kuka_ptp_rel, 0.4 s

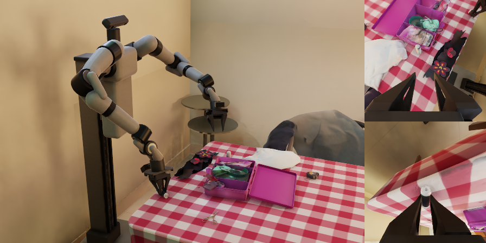R joints -40 74 -74 -105 -60 -8 -42, 348 -333 16, 22 -15 -96, 54 84 0, 18. L joints -26 60 -38 -120 30 37 -32, 455 110 136, 28 -58 -76, -90 -43 0, 42. Camera 906 -1659 837, -32 88 -34, 94 34 0

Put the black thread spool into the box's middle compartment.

R: PTP_REL {A1 -6.00, A2 5.38, A3 -0.10, A4 -6.27, A5 4.17, A6 -3.32, A7 -3.16}
R: GRIP(12.1)
L: GRIP(42.4)
